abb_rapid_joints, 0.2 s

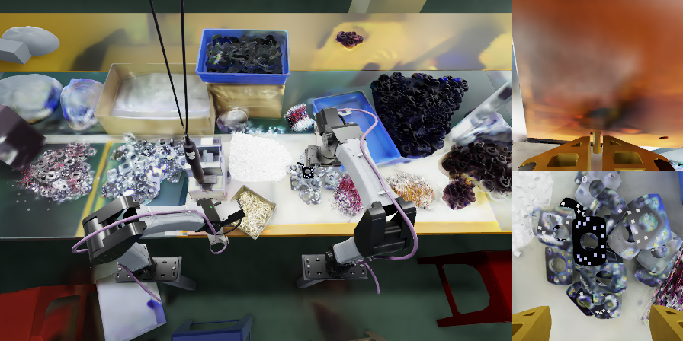R joints 10 87 77 -66 3 9, 313 -261 166, 25 0 -97, 1 -100 0, 53. L joints -65 94 46 -40 -31 96, 189 114 25, 48 18 -86, -35 94 0, 3. Camera -123 -38 952, 46 -1 -89, -1 -100 1
T_ROB_R: MoveAbsJ [10.2,87.4,77.4,-66.0,2.6,9.5], vmax, fine, tool0;
T_ROB_R: g_MoveTo 52.6;
T_ROB_L: MoveAbsJ [-64.5,93.9,46.3,-39.6,-30.7,95.9], vmax, fine, tool0;
T_ROB_L: g_MoveTo 2.6;

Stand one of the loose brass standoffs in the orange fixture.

T_ROB_R: g_MoveTo 52.8;
T_ROB_L: MoveAbsJ [-64.5,93.6,46.0,-39.4,-30.7,96.5], vmax, fine, tool0;
T_ROB_L: g_MoveTo 14.5;
